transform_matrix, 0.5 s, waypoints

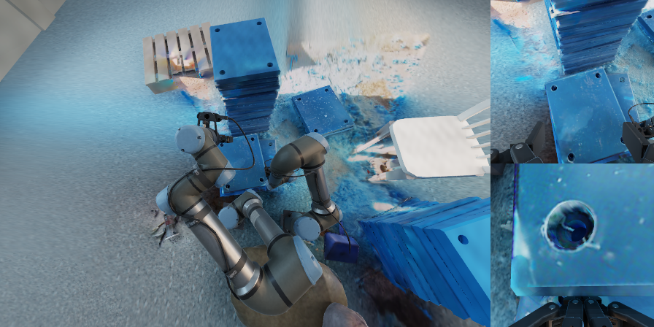R 317 -33 81, -32 25 -91, 93 25 -26, 0. L 370 272 727, 49 3 -87, 2 -100 -2, 88. Camera 75 74 1317, 29 9 -95, 12 -99 -6
right matrix: -0.160 0.933 -0.322 0.317 0.936 0.247 0.251 -0.033 0.314 -0.262 -0.913 0.081; gripper: 0.000
left matrix: 0.871 0.016 0.490 0.370 0.003 -1.000 0.027 0.272 0.491 -0.022 -0.871 0.727; gripper: 0.088

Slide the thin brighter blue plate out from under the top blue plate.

right matrix: -0.143 0.932 -0.334 0.312 0.935 0.238 0.263 -0.025 0.325 -0.274 -0.905 0.083
